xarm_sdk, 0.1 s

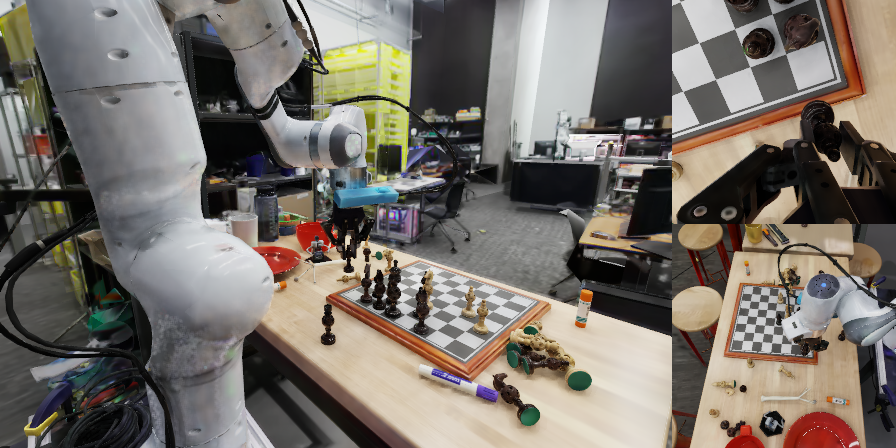R 429 178 117, 2 -1 -100, -93 36 -2, 21. Camera -103 -384 399, 64 73 -26, 75 -66 0
arm.set_servo_cartesian([428.8, 178.2, 116.5, -178.8, -0.4, -111.1])
arm.set_gripper_position(211)

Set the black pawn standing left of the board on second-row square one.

arm.set_servo_cartesian([458.4, 144.8, 96.3, -179.9, 0.5, -113.1])
arm.set_gripper_position(2)
